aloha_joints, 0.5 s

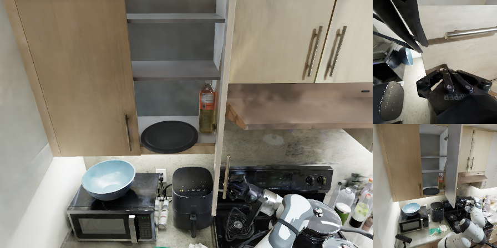R joints 17 -39 -70 -118 65 75 1, 325 -226 645, 46 86 23, 2 -27 96, 0. Camera -431 -30 1320, 88 -6 -48, -7 -100 0
[0.301, -0.673, -1.230, -2.059, 1.134, 1.313, 0.016, 0.00]

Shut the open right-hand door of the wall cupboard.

[0.190, -0.710, -1.019, -2.217, 1.179, 1.417, -0.038, 0.00]
